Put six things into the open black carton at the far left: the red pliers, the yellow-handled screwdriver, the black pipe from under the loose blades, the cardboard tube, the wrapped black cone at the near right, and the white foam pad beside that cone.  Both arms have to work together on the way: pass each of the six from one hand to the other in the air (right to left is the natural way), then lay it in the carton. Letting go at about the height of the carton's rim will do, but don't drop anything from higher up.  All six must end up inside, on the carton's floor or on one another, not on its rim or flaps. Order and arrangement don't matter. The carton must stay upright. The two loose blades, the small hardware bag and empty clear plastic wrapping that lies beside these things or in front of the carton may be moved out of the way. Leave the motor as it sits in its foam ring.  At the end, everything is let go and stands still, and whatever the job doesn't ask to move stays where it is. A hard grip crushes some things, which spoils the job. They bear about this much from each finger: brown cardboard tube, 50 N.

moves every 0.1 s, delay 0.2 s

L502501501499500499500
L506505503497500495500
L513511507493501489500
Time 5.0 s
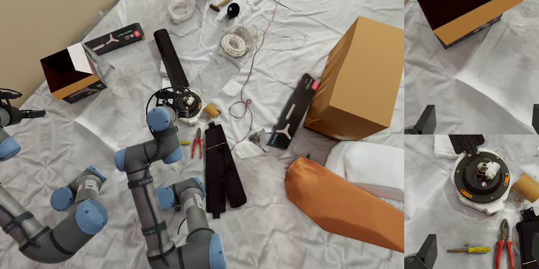C573 R469729349502589545600498498087 L313723350498587549600503499088

L521516510489501483500
L530519512485500478500
L537521511481499474500
L543522511477499472500
L548520510472499471500
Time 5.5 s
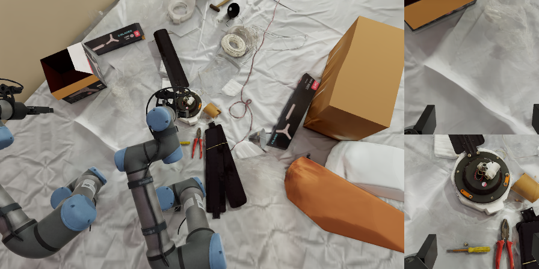C573 R469729349502589545600498498087 L322730353519592535598480500088

L552517509468498471500
L555513507464497472500
L556510506461497474500
L556506507457497476500
L554503508456497480500
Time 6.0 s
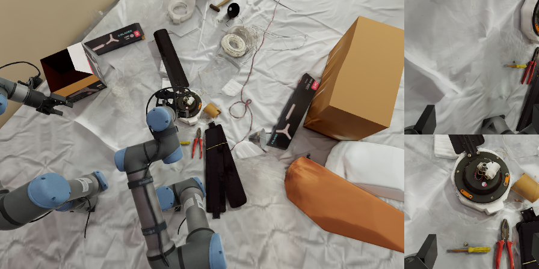C573 R469729349502589545600498498087 L345738356559580492579444524088

L553500509454497483500
L550499511455498487500
L546498513456499490500
L542499515459500494500
L538500515462501496500
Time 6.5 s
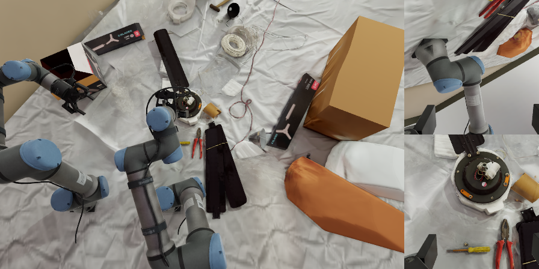C573 R469729349502589545600498498087 L370738360578538451562457566088

L533502514467501498500
L528503513473501499500
L521503510480501500500
L513502507488501500500
L505501503495501500500
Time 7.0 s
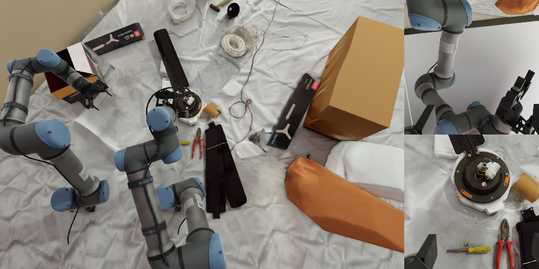C573 R469729349502589545600498498087 L385738366579504439561494579088

hold
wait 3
R505503505500503500500
R518512518499513502500
R540527535499526503500
R566545547498539505500
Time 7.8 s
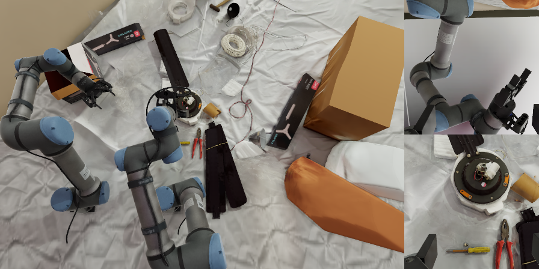C573 R470730350503589545600499495087 L388739368578500438562500578088

R592562549498549505500
R617578540499556506500
R635592521501560505500
R590562506501538503500
R592566489501538503500
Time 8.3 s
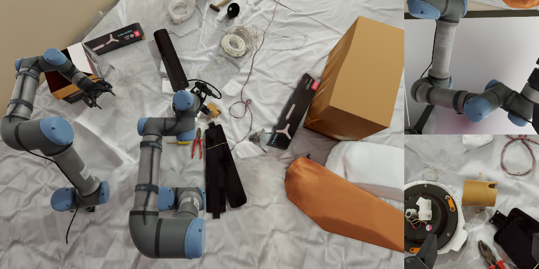C573 R509755368525591533573506432087 L388739368578500438562500578088

R603576473502542503500
R591568473501537502500
R576562464501532501500
R571561455502532501500
R580572443502537501500
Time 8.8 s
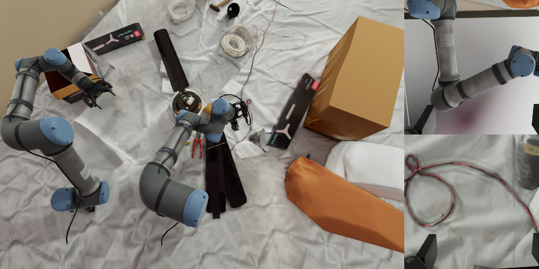C573 R552787361537592516518510402087 L388739368578500438562500578088

R547545460502522500500
R520520482500509500500
R505505495
hold
hold
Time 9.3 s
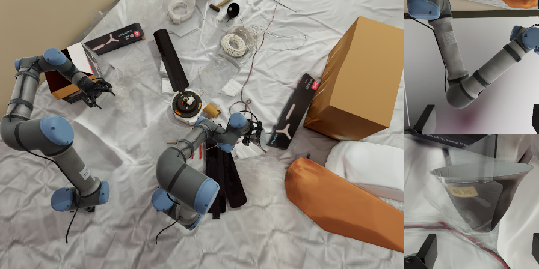C573 R575807344539592504482512402087 L388739368578500438562500578088

hold
R503506499500499500500
R506510499500498500500
R508514498500497500500
R509514498500496500500
R509515497500496500500
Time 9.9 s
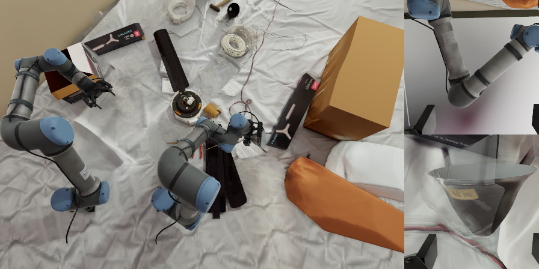C573 R576809344539592504484512402087 L388739368578500438562500578088

R509515497500496500500
R508514498500496500500
R505509499
R505510500
R506511500
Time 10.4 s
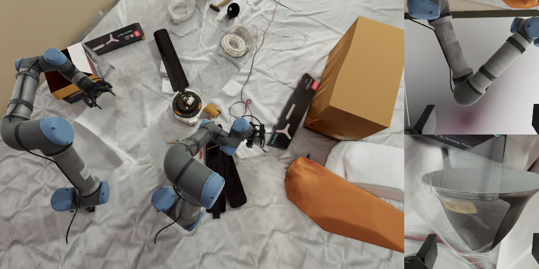C573 R580816343539592507490512401087 L388739368578500438562500578088

R508515500
R508514501
R508514501
R508514501
R507512501
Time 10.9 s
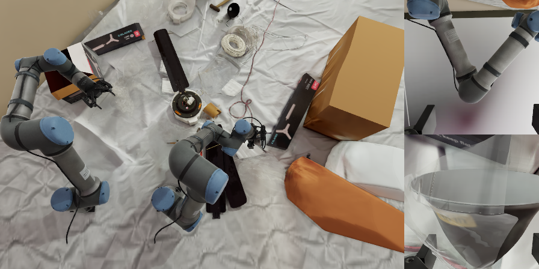C573 R583821343539592507490512401087 L388739368578500438562500578088

R509507501
R511502500
R508500499500500500460
R503501499500500501460
R500501499500500501460
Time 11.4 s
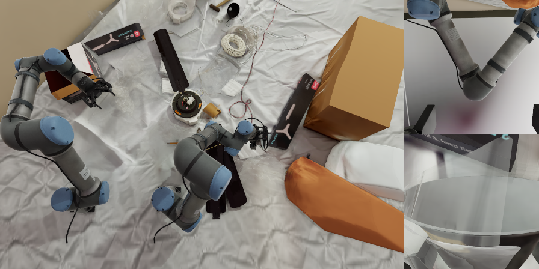C573 R587825344539592507490512401087 L388739368578500438562500578088

R500501500500500501460
R500501500500500500460
R500501499500500500460
hold
hold
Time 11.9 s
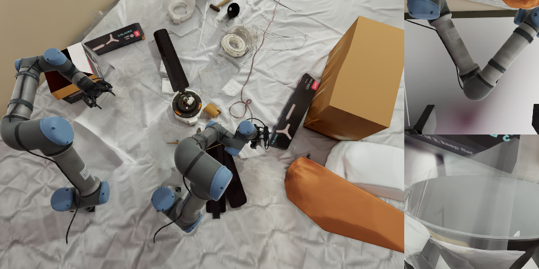C573 R588825344539592507490512401083 L388739368578500438562500578088

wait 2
R499491499
R499481499
R498470505500497492490
R498466510502495485490
R495466513502493479490
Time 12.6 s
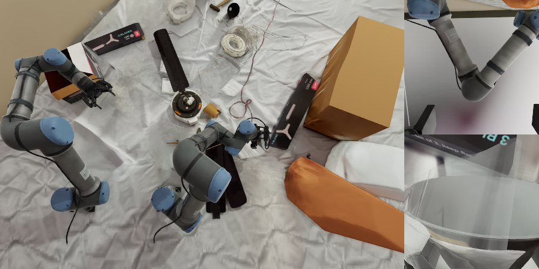C573 R587821343539592507491512401083 L388739368578500438562500578088

R496466513502493480490
R495466513502493479490
R495465513502493480490
R494466513502493479490
R495466513502492480490
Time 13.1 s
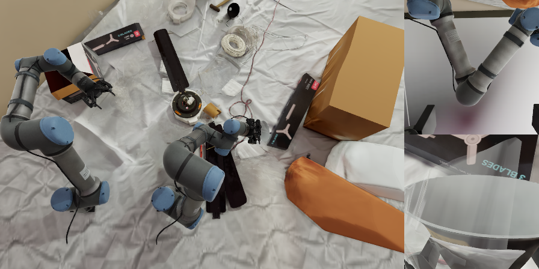C573 R586806349564575515505515401083 L388739368578500438562500578088

R495466512502493480490
R495467512502493480490
R494467513502493479490
R494468513502492479490
R494468513501493480490
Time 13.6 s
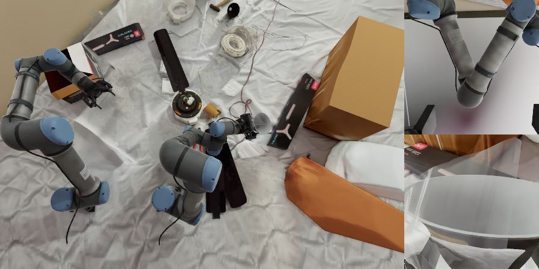C573 R583790355583550525521514403083 L388739368578500438562500578088

R494468512501493480490
R494467513502493480490
R493467513502493480490
R494467513502493480490
R494467512502493479490
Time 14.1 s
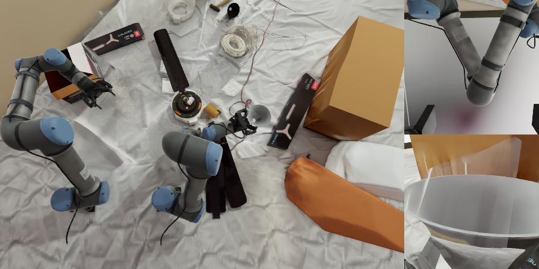C573 R581775361591520537536507407083 L388739368578500438562500578088

R496479508501495487490
R498492503500498495490
hold
hold
hold
